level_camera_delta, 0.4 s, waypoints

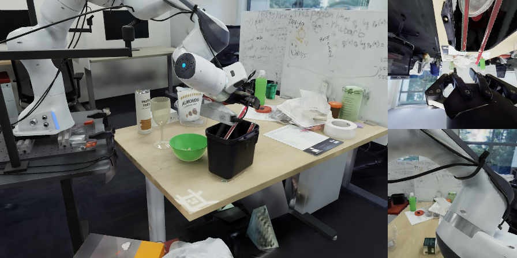R 198 315 968, 64 51 57, -67 1 74, 45. Camera 561, 0 39 92, 100 0 0

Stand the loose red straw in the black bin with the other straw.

R499501499500499501501
